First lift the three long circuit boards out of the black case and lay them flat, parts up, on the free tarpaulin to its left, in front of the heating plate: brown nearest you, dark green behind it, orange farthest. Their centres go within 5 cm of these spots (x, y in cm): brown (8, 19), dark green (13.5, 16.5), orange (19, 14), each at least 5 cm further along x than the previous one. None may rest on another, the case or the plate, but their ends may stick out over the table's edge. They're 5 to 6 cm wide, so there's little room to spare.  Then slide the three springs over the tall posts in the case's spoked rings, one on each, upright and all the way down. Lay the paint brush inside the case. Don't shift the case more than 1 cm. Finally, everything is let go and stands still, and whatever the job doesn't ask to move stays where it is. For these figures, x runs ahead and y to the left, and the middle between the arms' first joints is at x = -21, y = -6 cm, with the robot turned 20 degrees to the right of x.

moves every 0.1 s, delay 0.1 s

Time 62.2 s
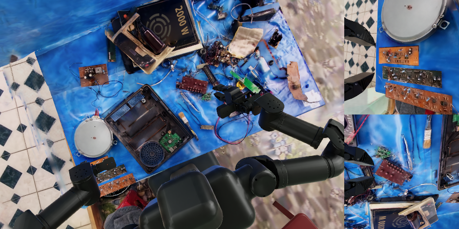C585 R548822305451579536469446578025e637733235 L397824206475596489539499408059e391706162

R527503504503497494500
R527503504503497494500
R532502504504494492500
R540504506505494491500
R525503504503496494500
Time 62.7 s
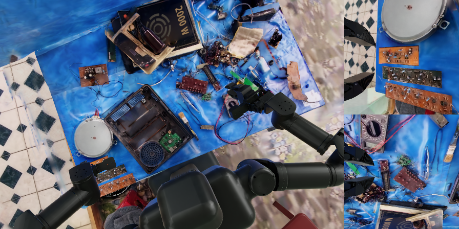C585 R564823308457582538455444570025e638731227 L397824206475596489539499408059e391706162

R526504503503496494500
R531503503505493492500
R540505506505494491500
R525503504503497495500
R526504504504496494500e501499494
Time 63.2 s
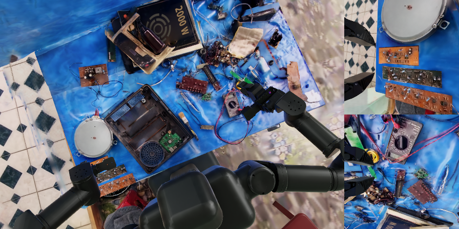C585 R579824310464584541442446560025e639728224 L397824206475596489539499408059e391706162

R531505503505493491500
R536506505505494491500
R534506505506493491500
R537508504506493490500
R532507503505494491500
